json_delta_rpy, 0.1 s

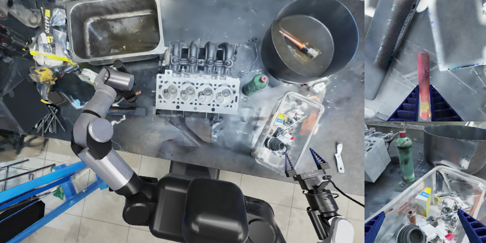R 243 -417 206, 89 37 -28, 39 -92 2, 103. L 405 426 43, -10 14 -98, 81 58 0, 17. Camera 281 62 1006, 2 6 -100, 16 -99 -6

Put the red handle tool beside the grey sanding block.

{"left": {"position": {"x": -0.3, "y": 0.2, "z": -6.2}, "rotation": {"roll": 0.0, "pitch": 0.2, "yaw": 0.0}, "grip": 0.00}}
